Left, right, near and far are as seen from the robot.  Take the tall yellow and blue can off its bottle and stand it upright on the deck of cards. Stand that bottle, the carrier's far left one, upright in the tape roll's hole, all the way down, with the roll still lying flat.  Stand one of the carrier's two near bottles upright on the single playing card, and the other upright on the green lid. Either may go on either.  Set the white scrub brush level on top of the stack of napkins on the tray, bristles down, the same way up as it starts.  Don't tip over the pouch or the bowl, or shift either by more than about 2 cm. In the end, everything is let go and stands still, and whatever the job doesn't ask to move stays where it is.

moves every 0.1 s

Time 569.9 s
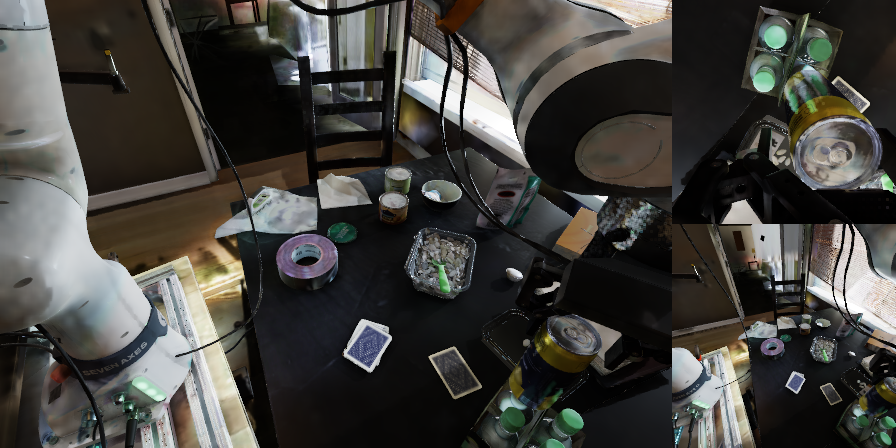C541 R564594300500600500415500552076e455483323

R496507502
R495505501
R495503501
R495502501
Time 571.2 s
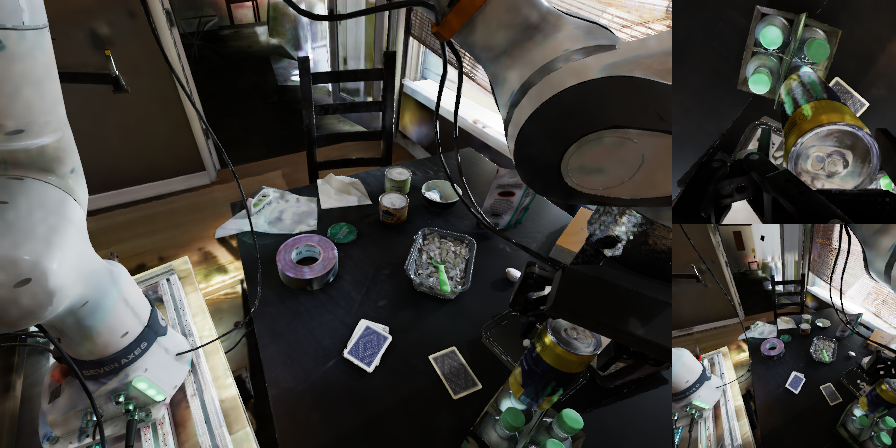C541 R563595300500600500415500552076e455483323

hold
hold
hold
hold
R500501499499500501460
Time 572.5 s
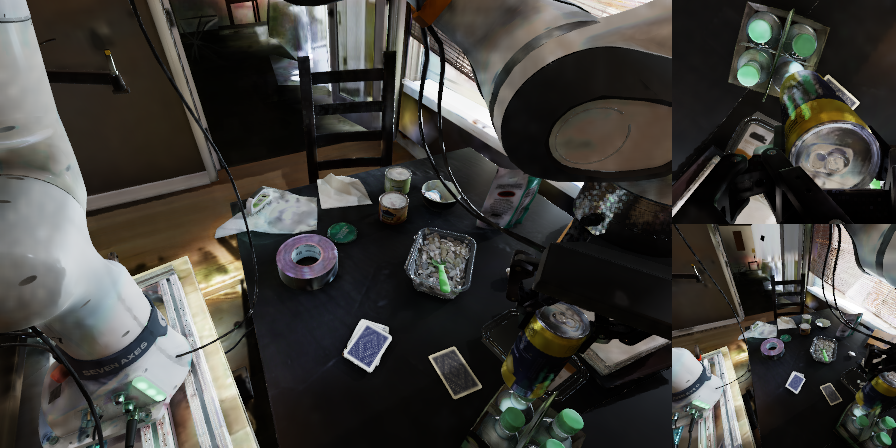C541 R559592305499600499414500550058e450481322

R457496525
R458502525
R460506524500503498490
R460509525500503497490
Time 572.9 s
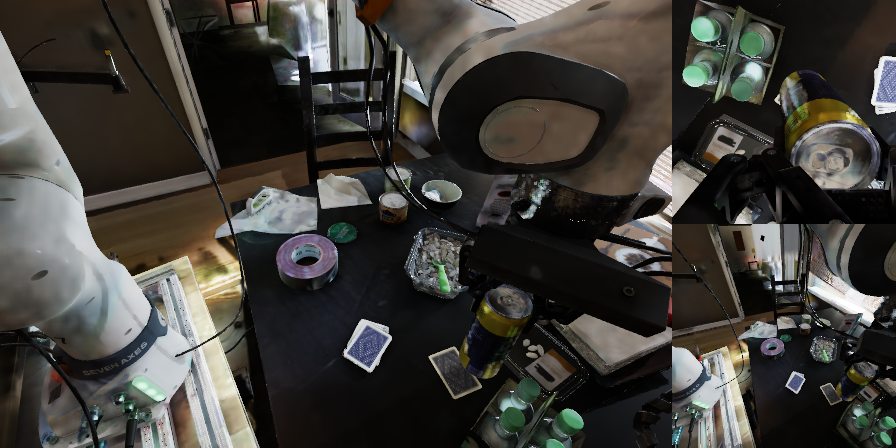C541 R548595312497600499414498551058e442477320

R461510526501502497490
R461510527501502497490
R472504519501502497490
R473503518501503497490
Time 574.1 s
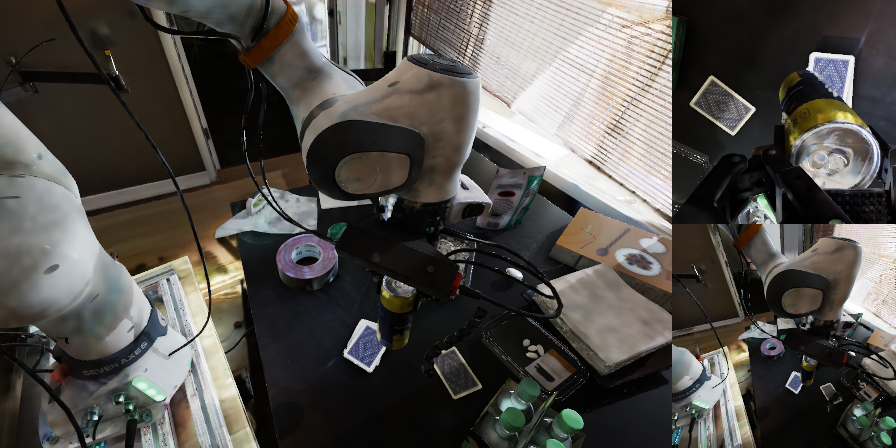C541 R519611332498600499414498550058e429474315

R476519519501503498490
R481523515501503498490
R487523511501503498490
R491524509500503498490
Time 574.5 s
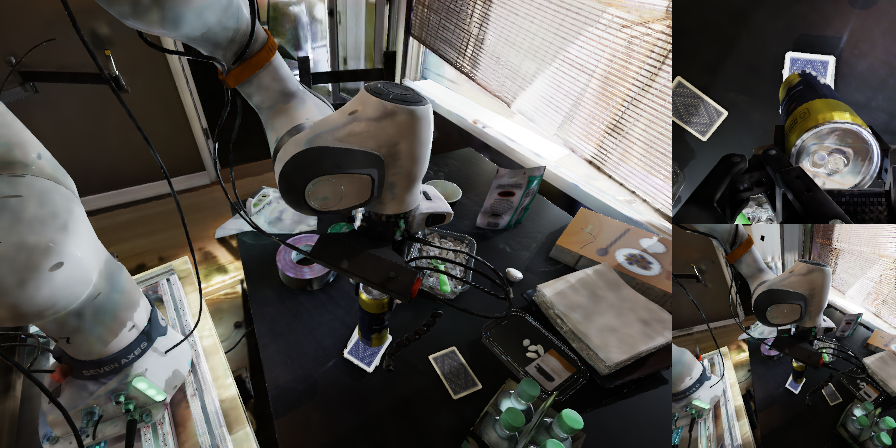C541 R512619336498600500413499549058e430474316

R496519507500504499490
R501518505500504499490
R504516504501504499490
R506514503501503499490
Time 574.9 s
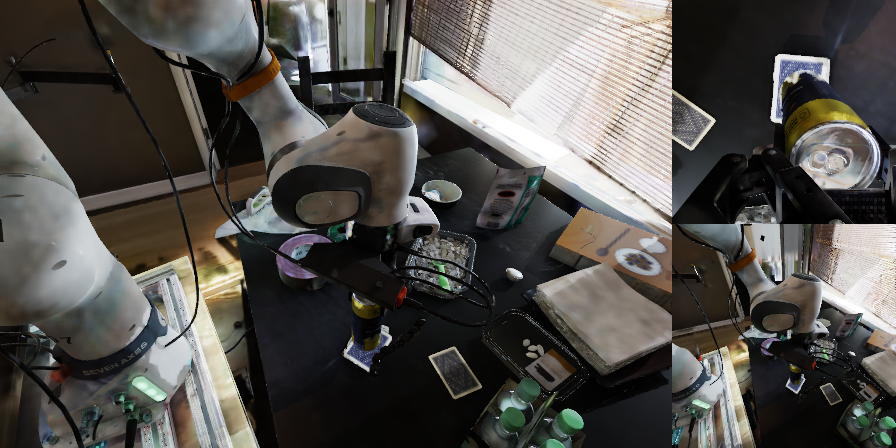C541 R509625338498600500414499551058e434475320

R506513501
R507511501
R507509501
R507508501
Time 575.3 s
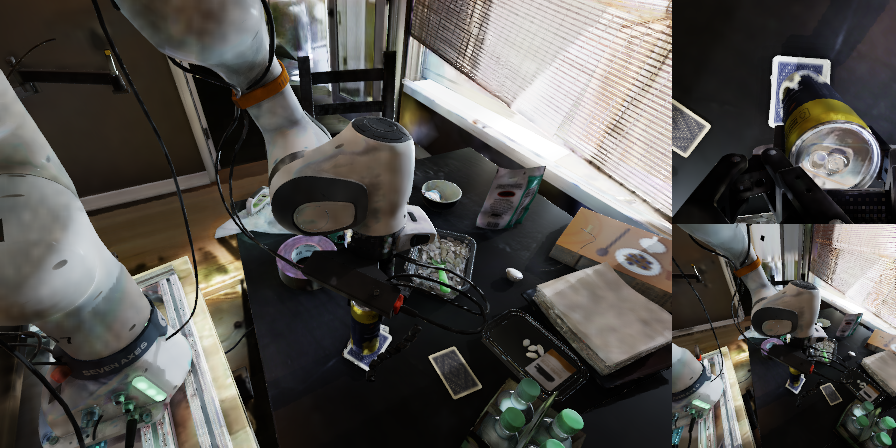C541 R509629338498600500414499551058e437476323

R507508501
R508506501
R508504501
R508501500
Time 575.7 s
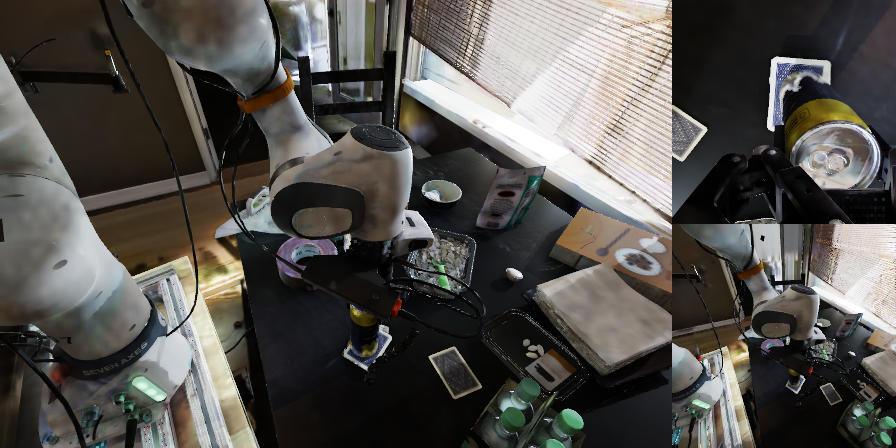C541 R509631338498600499414499551058e439476325

R509499500
R509498501
R509497501
R508498501
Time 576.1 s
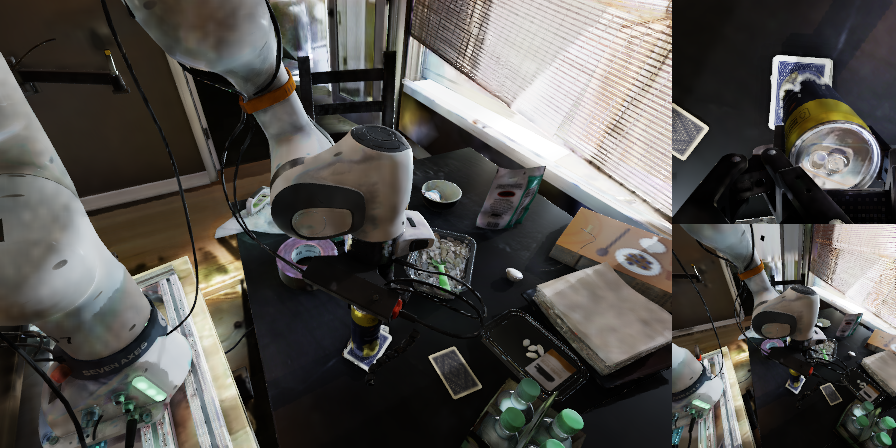C541 R510631338499600500414499552058e439477325

R507498500
R504500499
R502500499
hold
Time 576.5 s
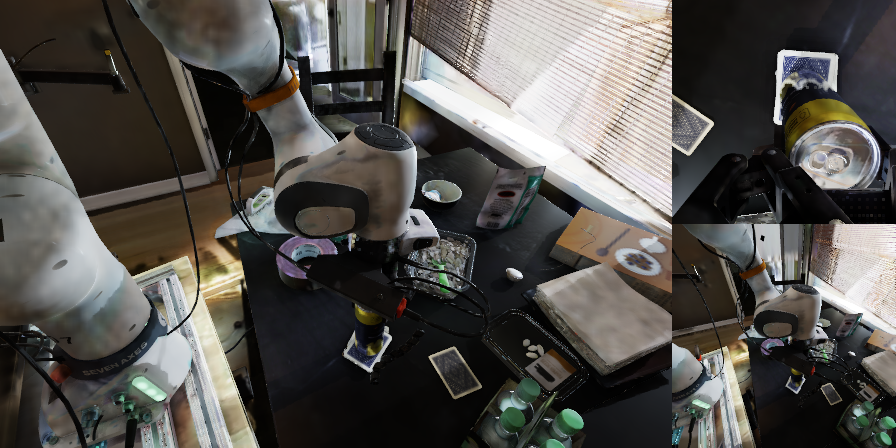C541 R511631338499600500414499552058e439477325

hold
hold
hold
hold
R499500499500501500519
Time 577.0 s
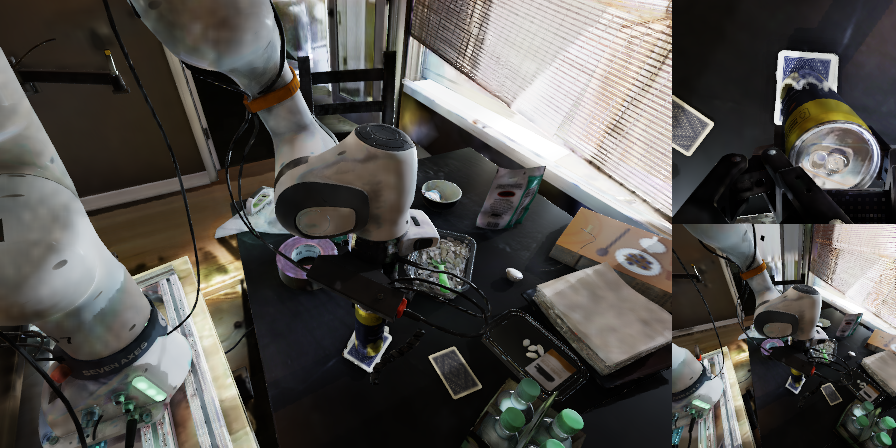C541 R511631338499600500414499552058e439477325

R499500499500501500519
R499484499500501500519
R499468499500501500511
R493455504
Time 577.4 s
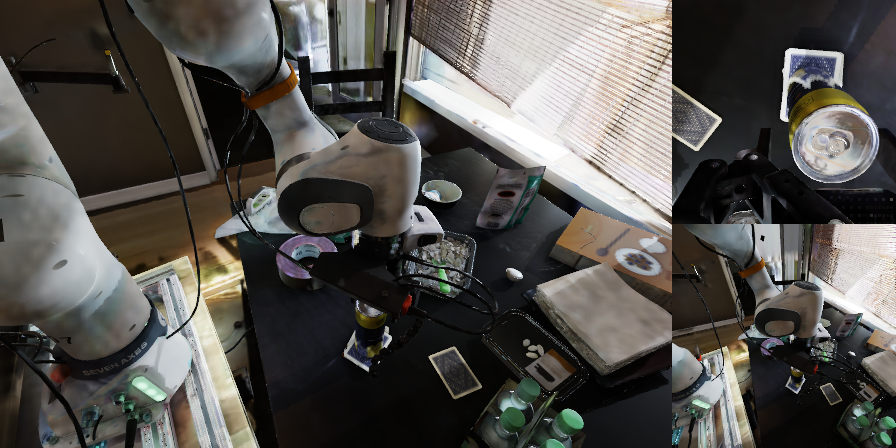C541 R513627338500600500414501551076e437476323

R487447511
R477458523
R469471531502501500500
R465485534
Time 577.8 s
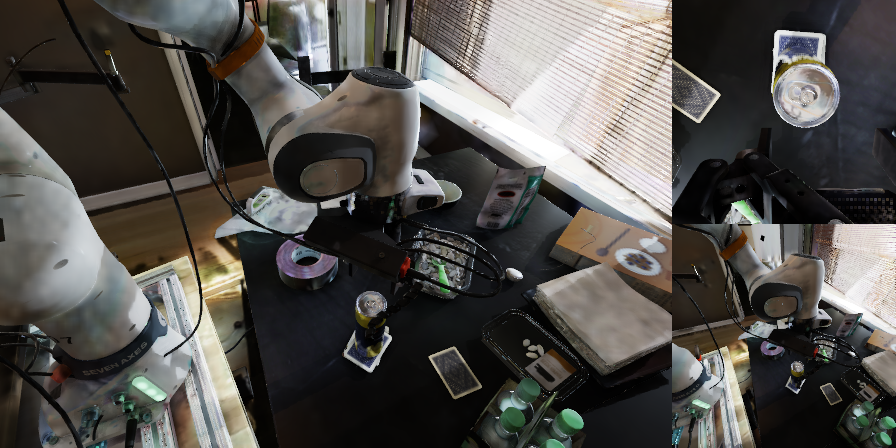C541 R512616343501600502414500552076e427473315

R460497536501500500500
R459503537501500500500
R461505537502500499500
R463506539503501498500
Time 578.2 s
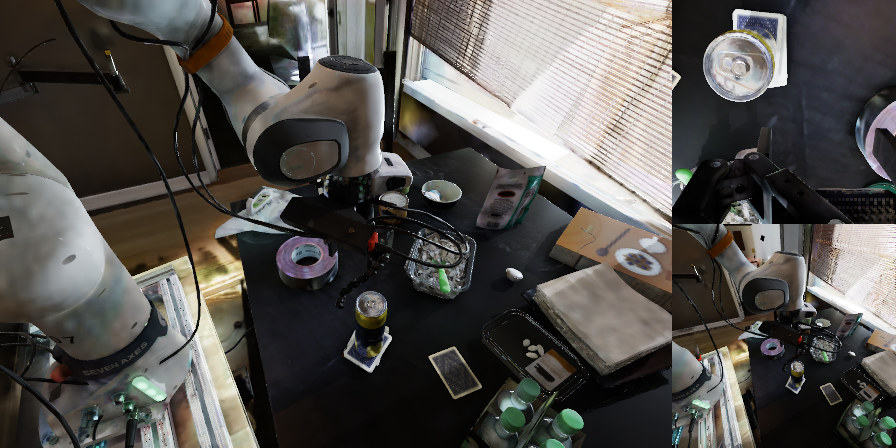C541 R502615355502600504413499550076e423473314

R464507540504501497500
R463507541504501497500
R470506530504502498500
R471506530504502498500
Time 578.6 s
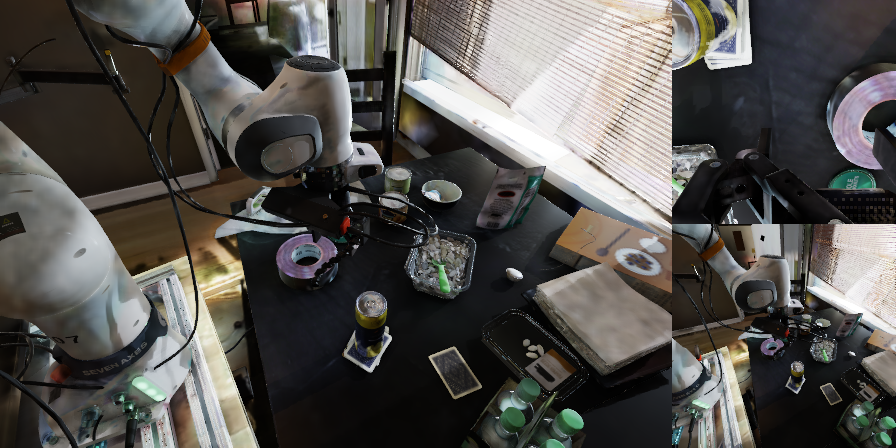C541 R494617367504600507413500549076e421472315

R470506532504502498500
R467507537504502498500
R471506529503502499500
R471508529503502499500
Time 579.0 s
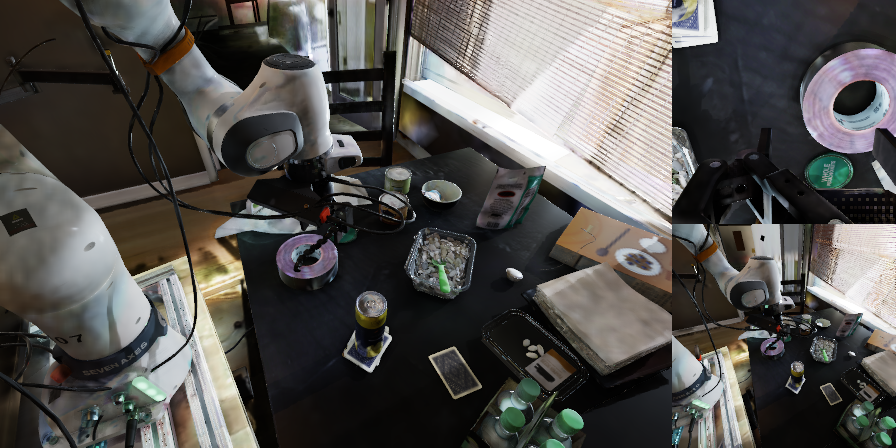C541 R487617377506599511412500548076e421472317

R472509531503502498500
R469511535504501498500
R473511528503501499500
R472512528502502499500
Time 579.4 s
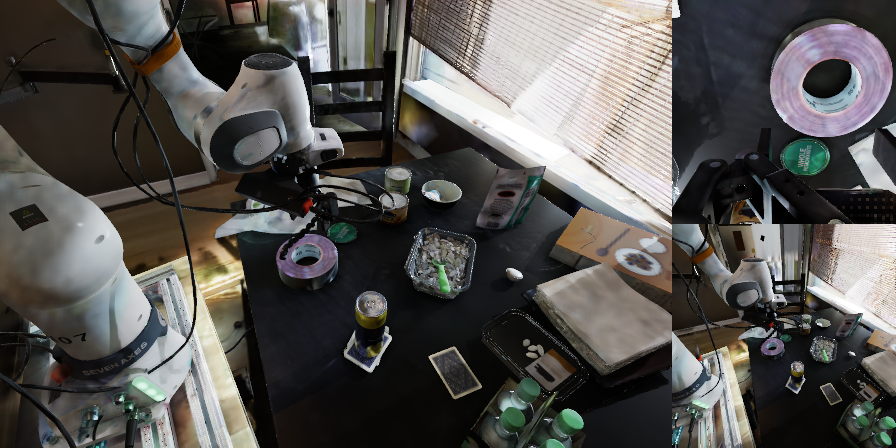C541 R481618387508599515412500547076e421472320

R473512530502502499500
R470513535503502498500
R474512528502502499500
R474512529502501499500
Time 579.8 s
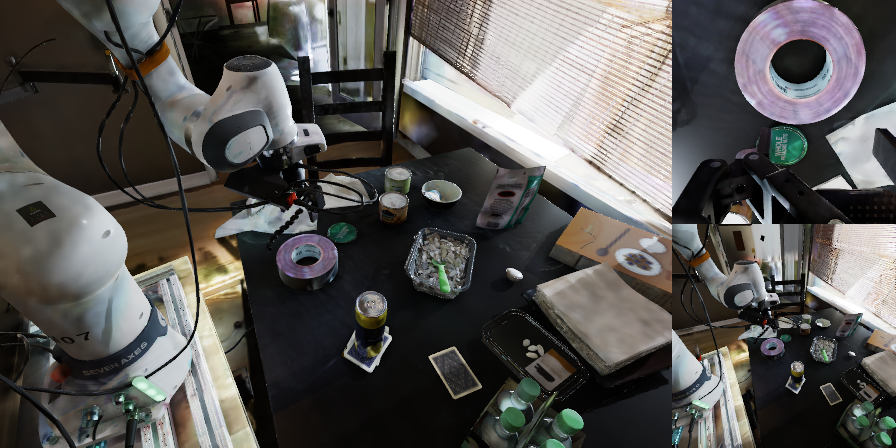C541 R474620396510598518412500547076e422473324

R474512532503501499500
R472512538504501499500
R476511530503502500500
R475513532502502500500
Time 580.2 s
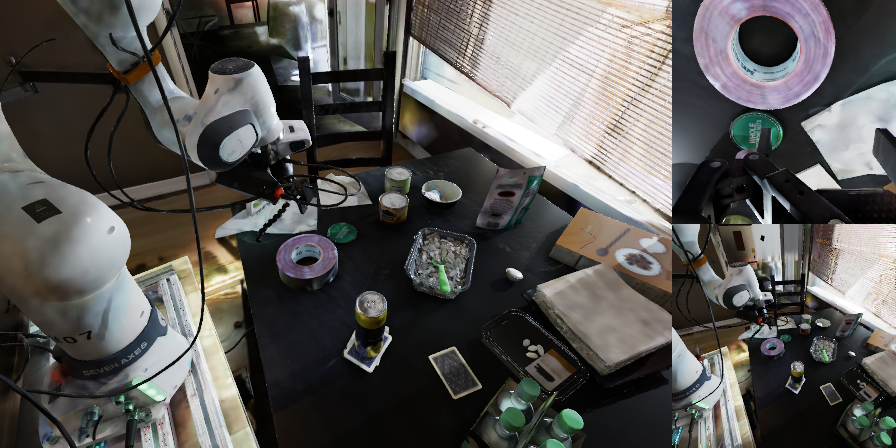C541 R468621404511597522411500546076e422474329

R475513534502502499500
R472513539503501499500
R476512530
R476513530502501500500
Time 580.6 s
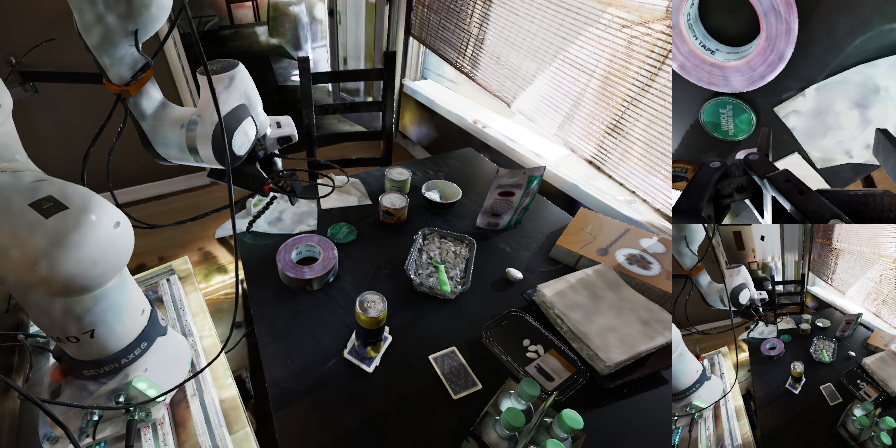C541 R461622415513596525411500546076e424475336

R476513532503501499500
R473514537503501499500
R477513529
R476514531502501499500
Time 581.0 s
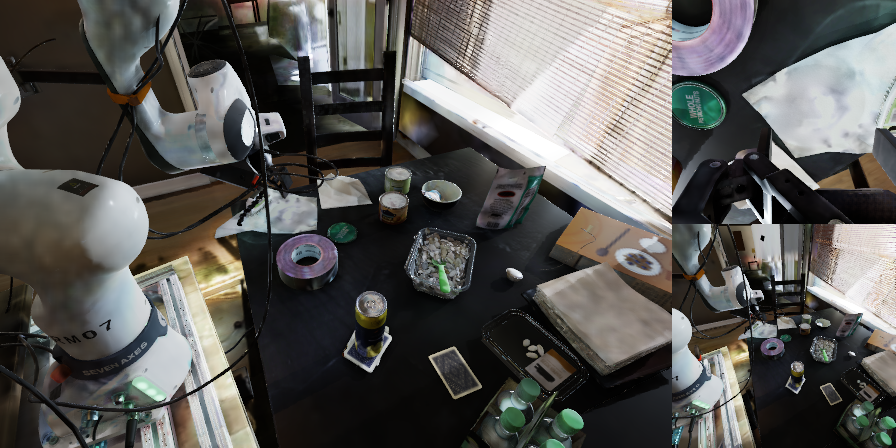C541 R454623424514595528411499546076e423477342

R477514533503500498500
R474514537503500498500
R479514528
R479515530502500498500
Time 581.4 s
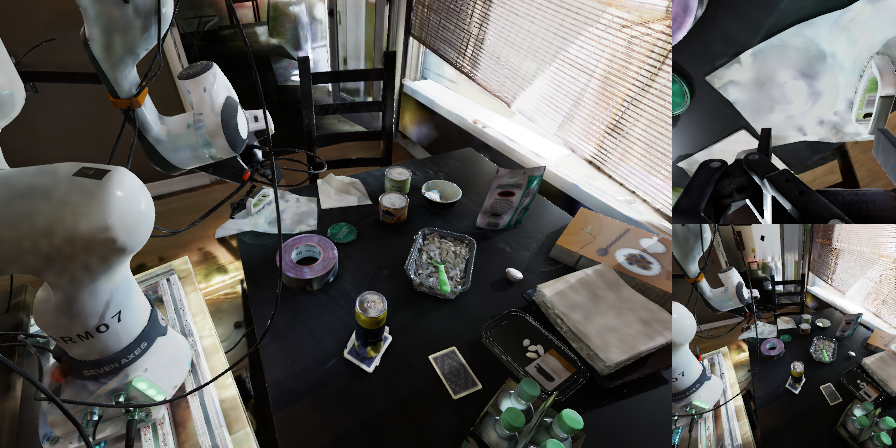C541 R447625435515594532411499545076e418480350

R480516532502500498500
R477517535503501498500
R474521537503501498500
R476524535
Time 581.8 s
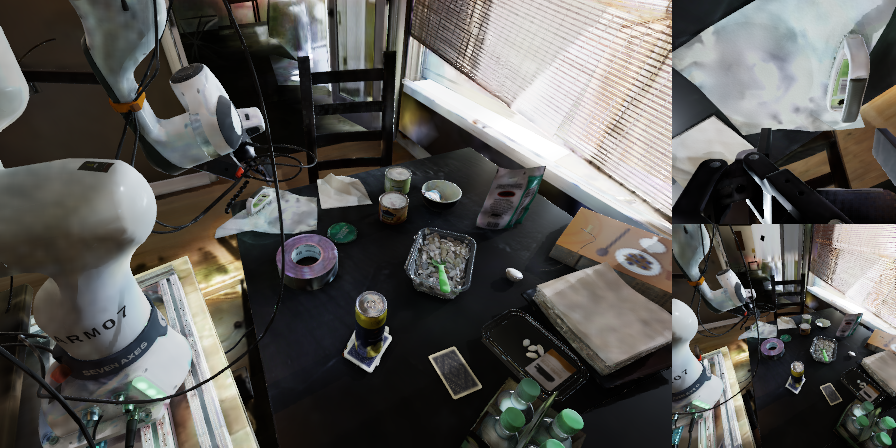C541 R441627444516592535410499544076e413483357

R479525531
R485523524501501499500
R489524516
R491525509
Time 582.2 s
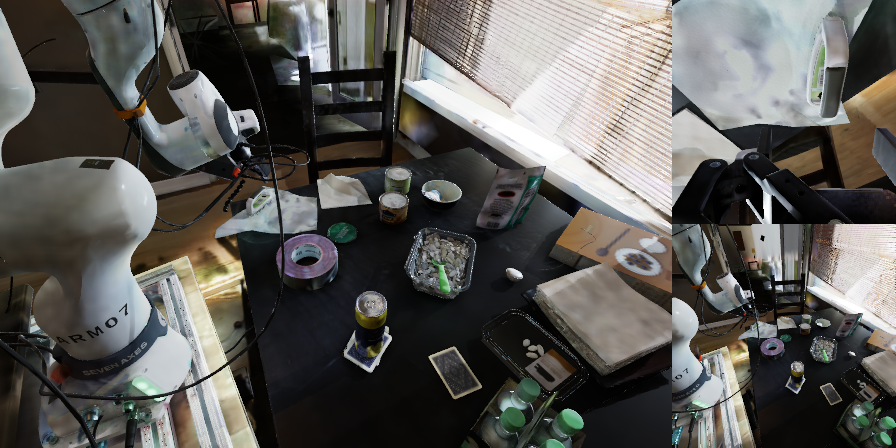C541 R437631452518591537410500543076e408489364

R491525505
R491523503
R491521502
R491520502
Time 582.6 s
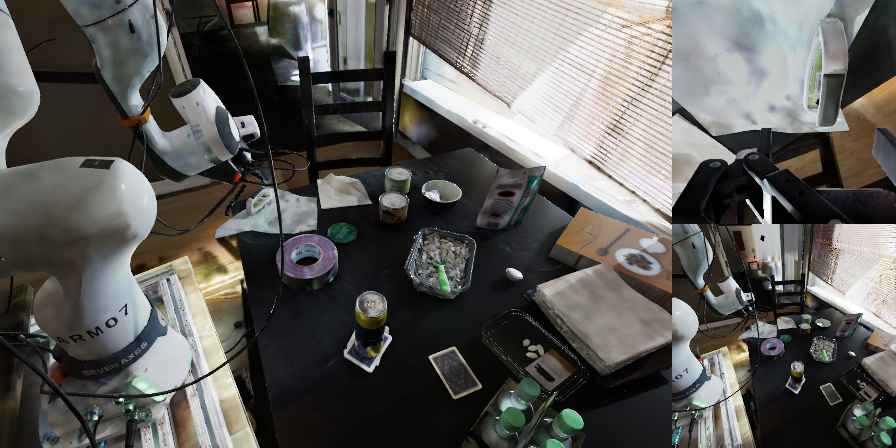C541 R436636454518591537410501543076e406492368

R492519501
R492519501
R492517500
R493515499
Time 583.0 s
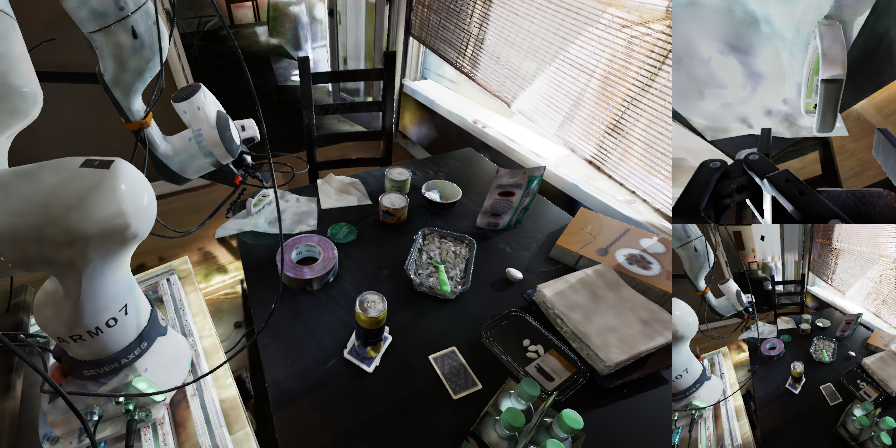C541 R435638455518591537410501543076e405494370

R493512498
R493510497
R493509497
R493509497
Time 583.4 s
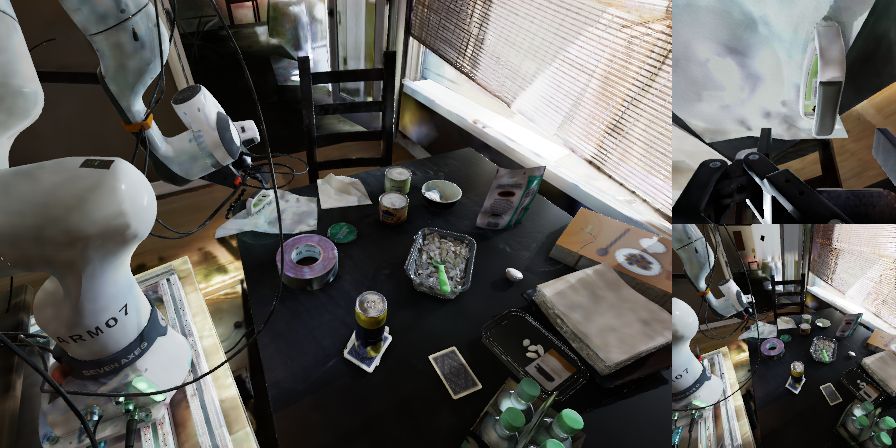C541 R435639455518591537410501544076e405495371

R494509497
R497506498
R499503499
R501501500
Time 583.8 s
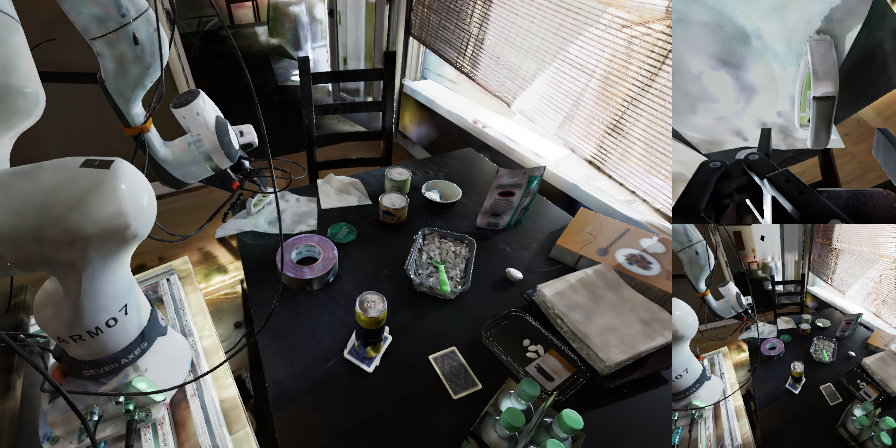C541 R433641454518592536410500544076e404496372

hold
hold
hold
hold
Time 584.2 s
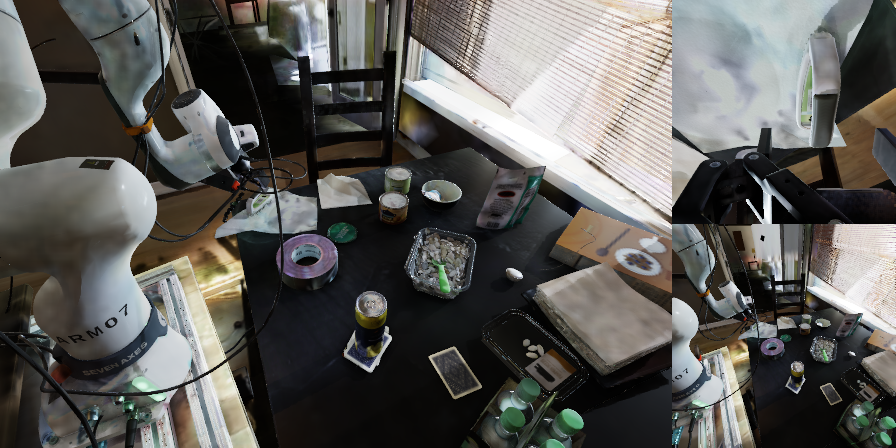C541 R434641455518591536411500545076e404496372

hold
hold
R499506500498499500468
R499512501497498501468
R500516502496498501472
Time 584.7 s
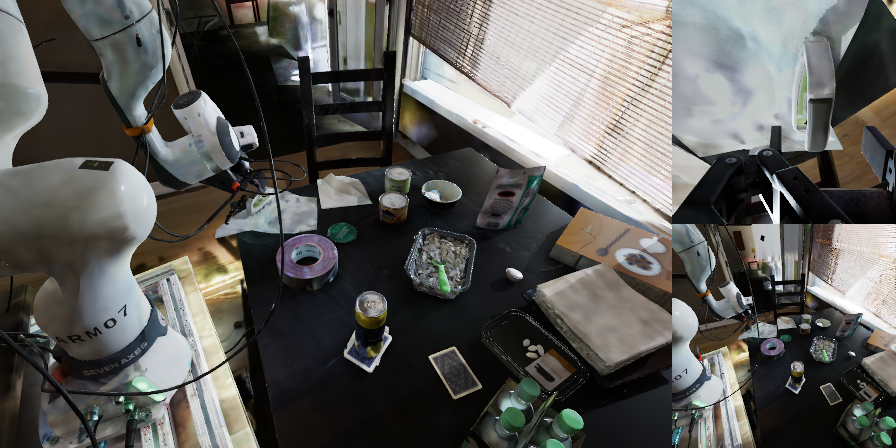C541 R433643455516592536411498545057e406497373

R502517502496497501482
R503516501496497500492
R503514501495496499500
R502513500495496499500
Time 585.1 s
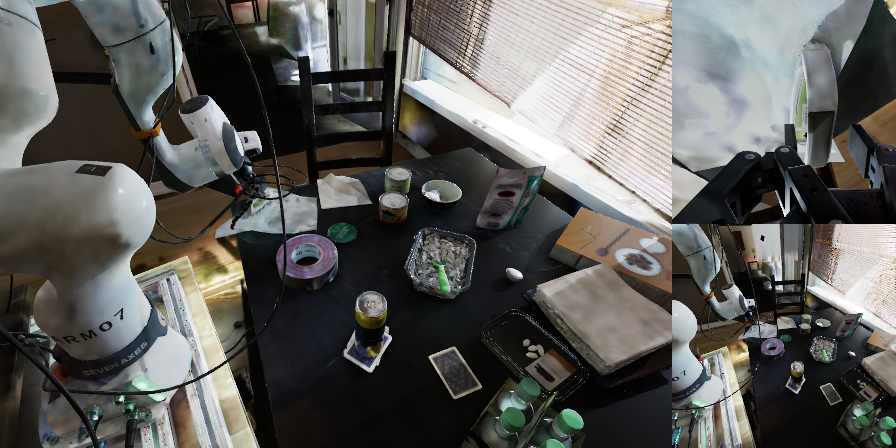C541 R433647456514593535411497545044e409499376

R501512500495496499500
R502512500495496499500
R503509499495496498500
R503506498496497498500
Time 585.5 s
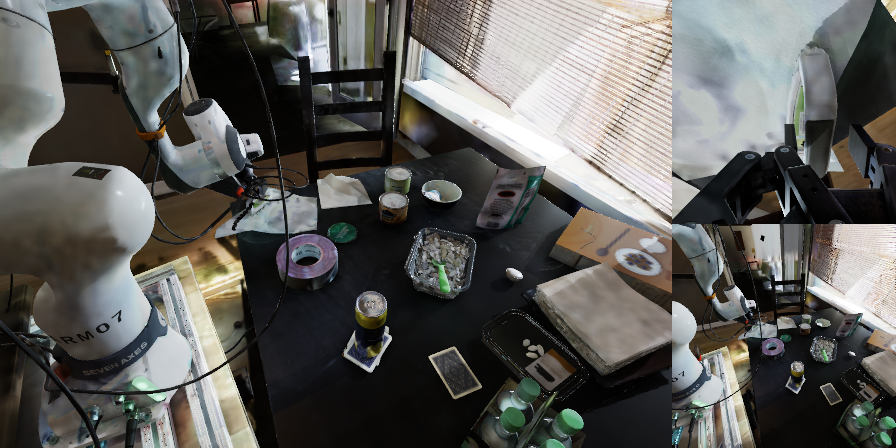C541 R432649456513593533410496544044e411500377

R503504497496497497500
R503503496496497497500
R502502496496497498500
R502502496497497498500
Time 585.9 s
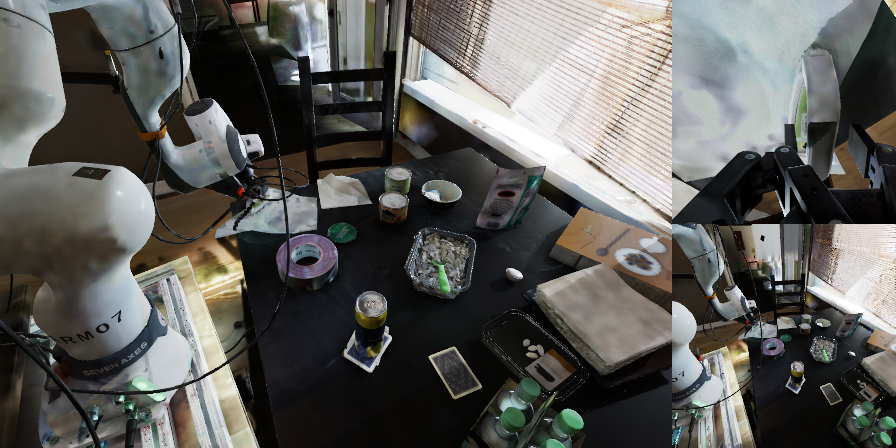C541 R433650456513594533410497543044e411501378

R502501497498498498500
R502500498
R502500498
R502499499
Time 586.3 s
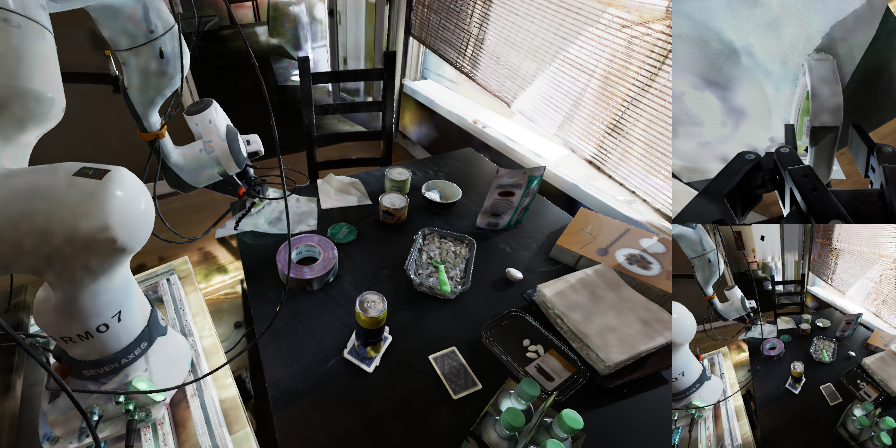C541 R433650456513594531409499542044e411501378

R502499500
hold
hold
hold
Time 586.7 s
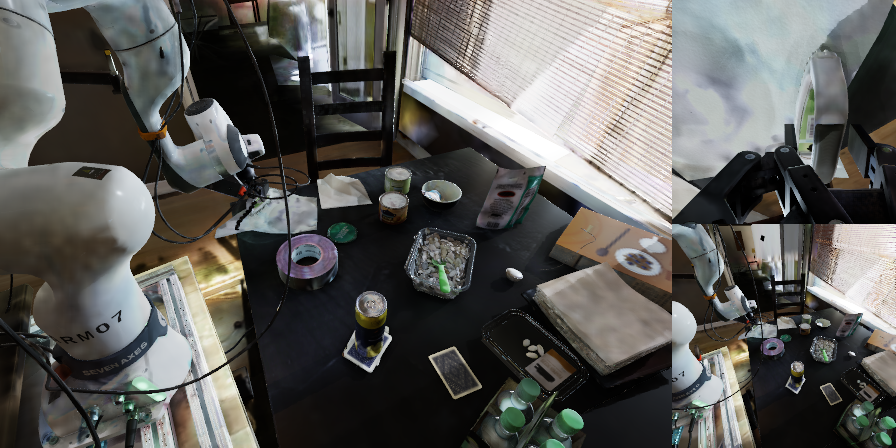C541 R433650456514594531409500542044e411501378

hold
hold
hold
hold
hold
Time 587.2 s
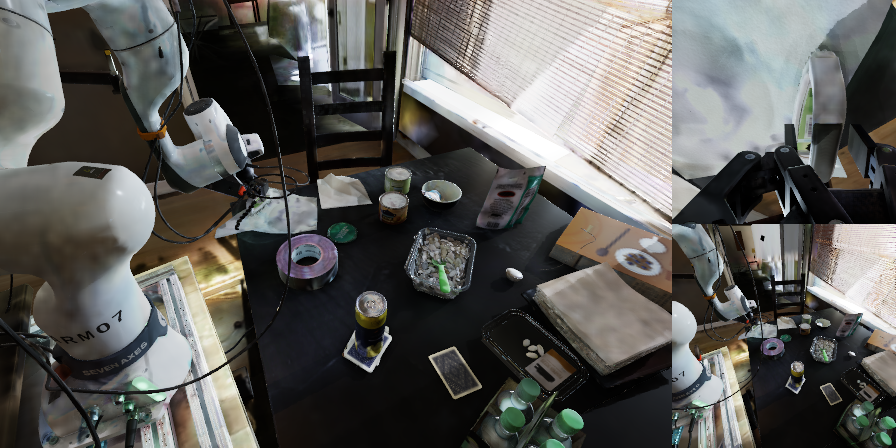C541 R433650456514594531409500541044e411501378

R500500499500500500460
R499500499500500500460
R499500499500500500460
R499500499500500500471
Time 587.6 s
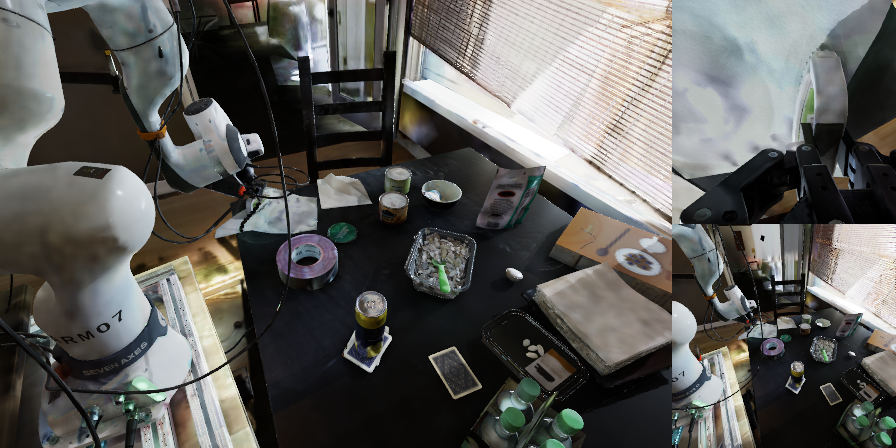C541 R433650456514594531409500541018e411500377

R500484499500500501481
R500468499500500501485
R501452498500500501485
R501440496500500501485
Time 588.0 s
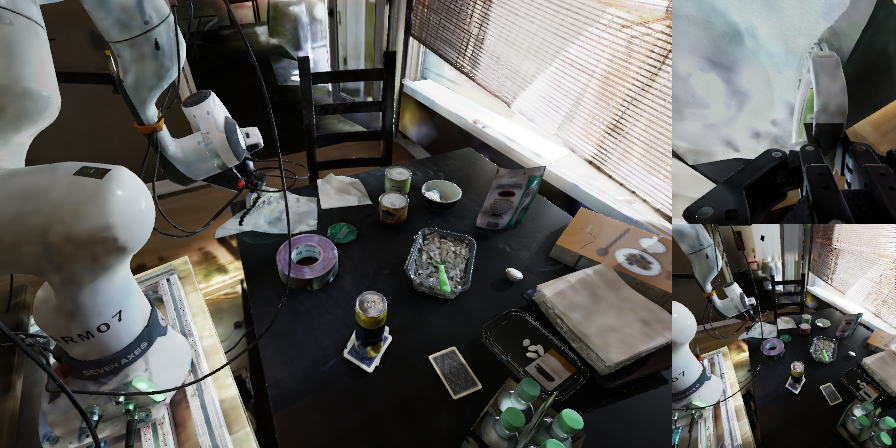C541 R434644458515594531409500542016e412497374

R507435488
R513434482
R526440473499500501490
R537446466499502501490
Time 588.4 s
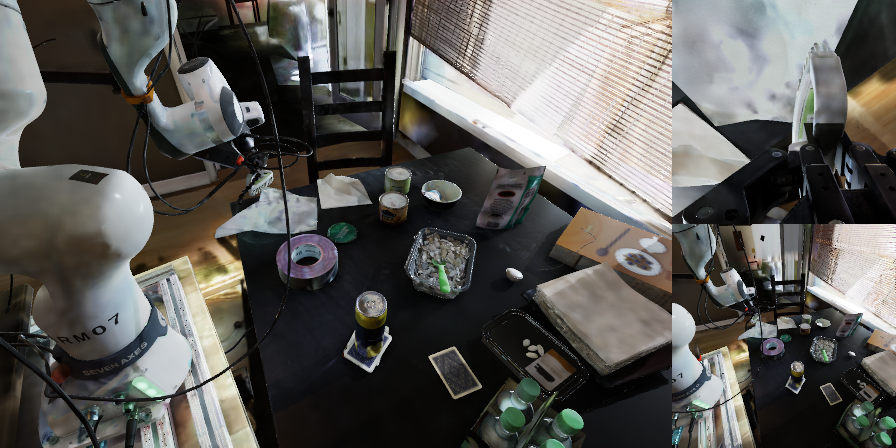C541 R439627456515594531410500544016e417486361

R541459464499504501490
R540470464500505501490
R536479466500505501490
R534485468500505501490
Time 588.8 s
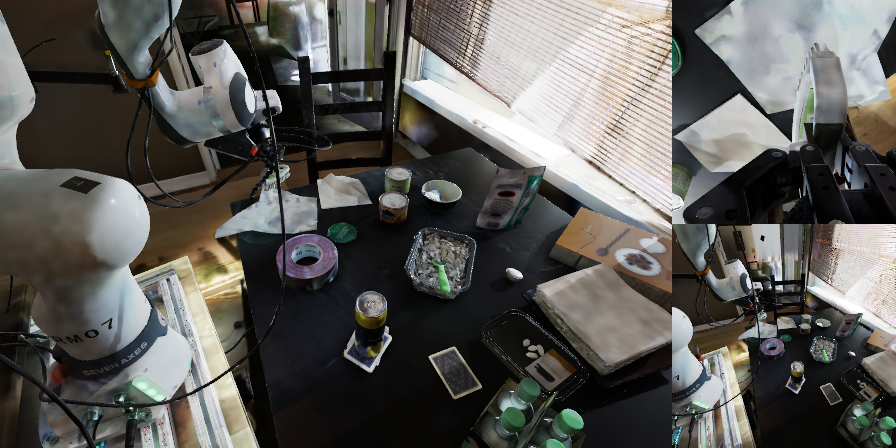C541 R453619447518594530413501549016e422481351

R535488469500505501490
R538489470500506501490
R529490477500504501490
R530489477501504501490
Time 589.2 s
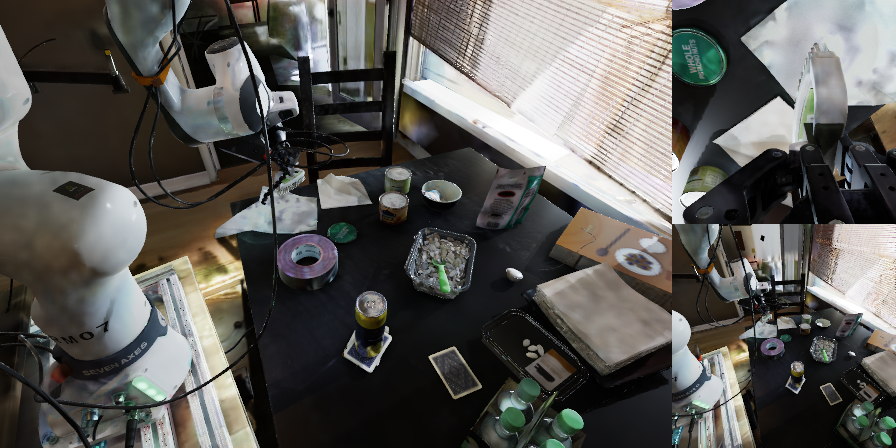C541 R464618440519594528416501554016e425479347

R531489477501504501490
R535489474501505501490
R527489479501504501490
R528489479501504501490
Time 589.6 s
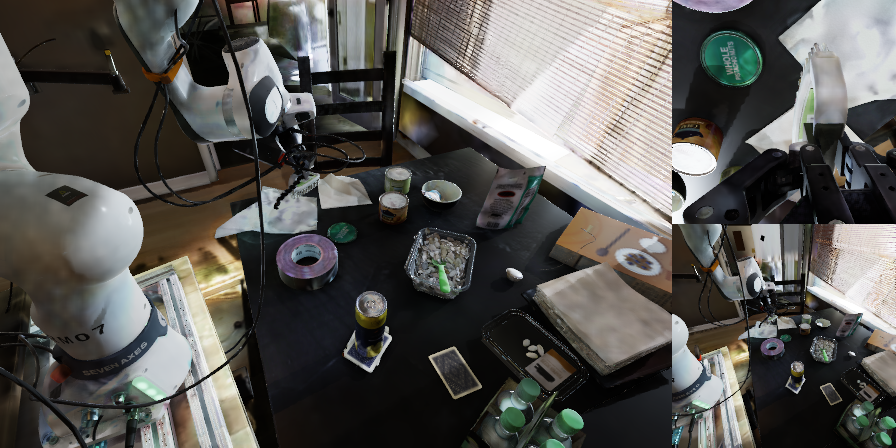C541 R474617434520594527419501559016e426478344

R530489478501504501490
R534489476501505501490
R527490480501504500490
R528490480501504500490
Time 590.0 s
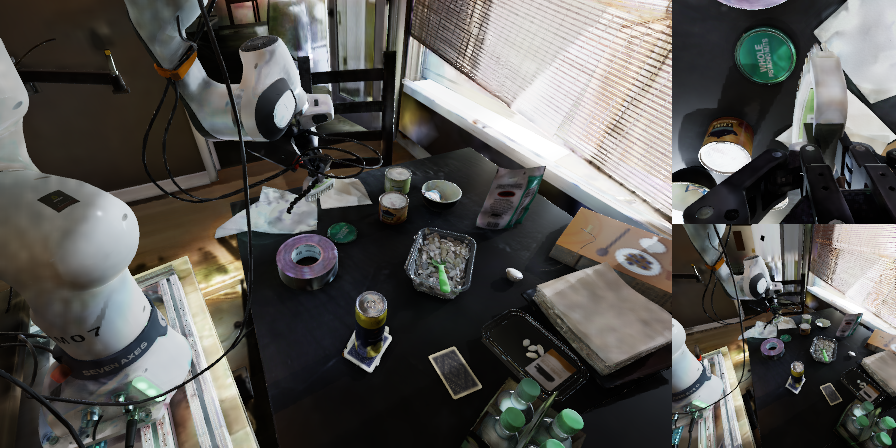C541 R485615428522594526423500564016e429478342

R530489478501504500490
R535489475501505501490
R528489479501504501490
R530489480501504500490
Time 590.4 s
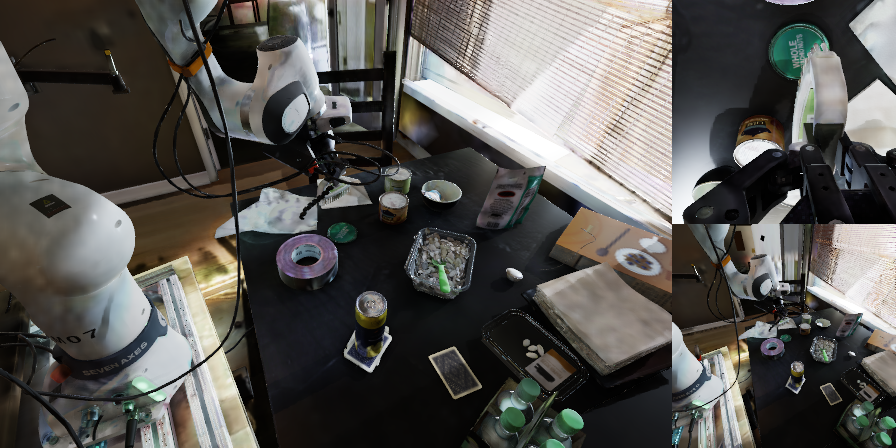C541 R495614421523594524427500568016e430477340

R531489481501504500490
R536489479501505500490
R530489484501503500490
R533489484501503500490
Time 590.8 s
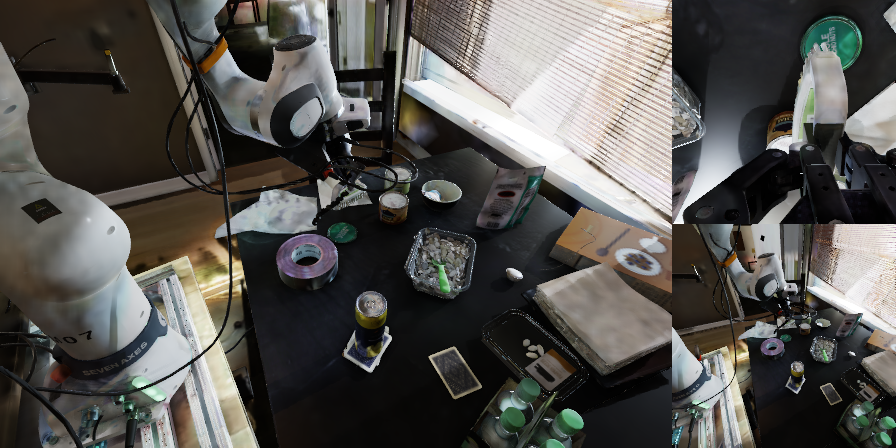C541 R504613415524594523430500572016e432477338

R535489483501504500490
R540488481501505500490
R532490486500504500490
R534491485500504500490
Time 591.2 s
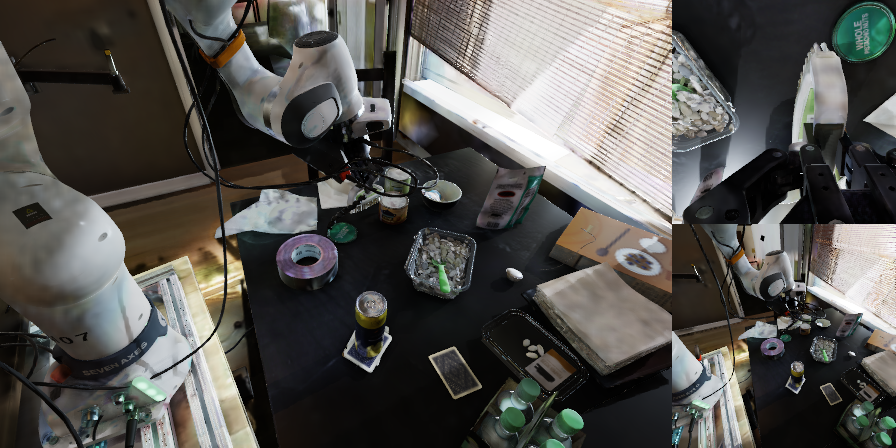C541 R514611409526594522434500575016e434477337

R537492484501504500490
R543492481501505500490
R536494485500504500490
R538495485500504500490
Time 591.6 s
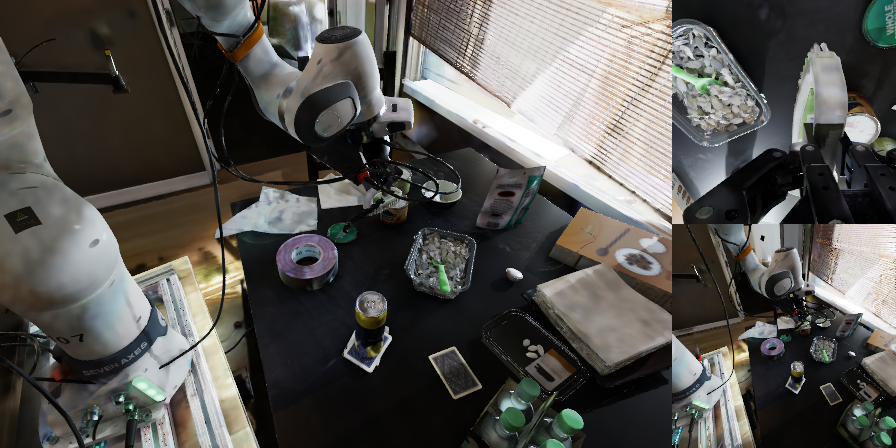C541 R523609403527594521438500579016e436478336

R540496485500504500490
R545496482501505500490
R538497485500504500490
R539497484500504500490
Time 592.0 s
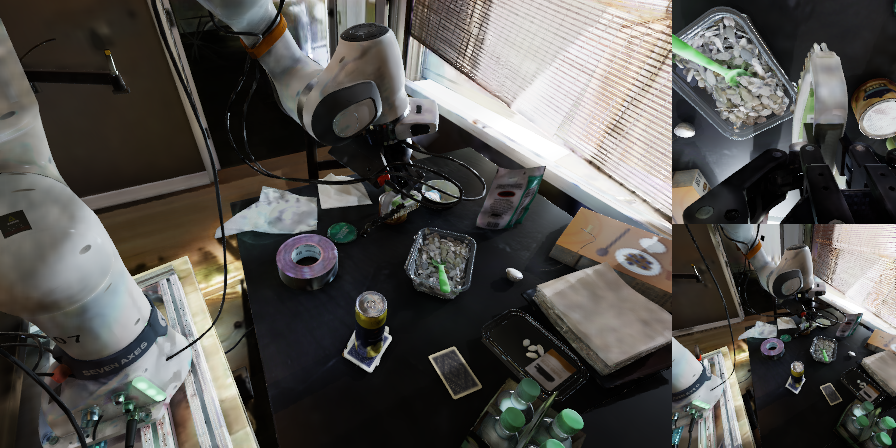C541 R533607397528594519443500582016e438479336

R541496484500505500490
R546495481501505500490
R538496485501504500490
R540497484501504500490
